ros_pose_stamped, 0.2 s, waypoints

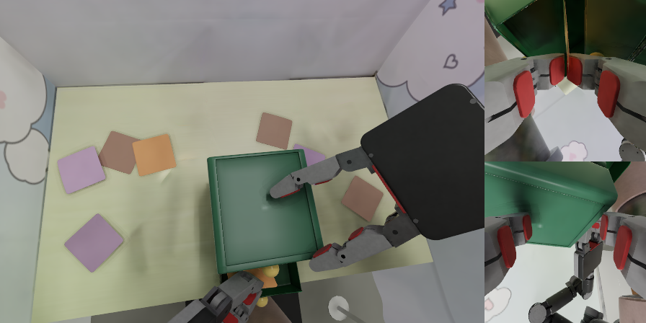R 274 -36 246, -26 61 -75, -94 -33 6, 106. L 164 23 98, 29 -72 -63, 79 -20 59, 9. Camera 285 102 629, 26 -14 -95, -11 -99 12
right_pose: {position: {x: 0.2738, y: -0.0361, z: 0.2463}, orientation: {x: -0.758, y: 0.547, z: 0.304, w: 0.183}}
right_gripper: {position: 0.1056}
left_pose: {position: {x: 0.1639, y: 0.0234, z: 0.0978}, orientation: {x: 0.770, y: 0.472, z: -0.069, w: 0.424}}
left_gripper: {position: 0.0087}

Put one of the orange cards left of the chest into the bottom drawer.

right_pose: {position: {x: 0.2737, y: -0.0361, z: 0.2463}, orientation: {x: -0.758, y: 0.547, z: 0.304, w: 0.183}}
right_gripper: {position: 0.1055}
left_pose: {position: {x: 0.1658, y: 0.0236, z: 0.0955}, orientation: {x: 0.772, y: 0.470, z: -0.064, w: 0.423}}
left_gripper: {position: 0.0080}
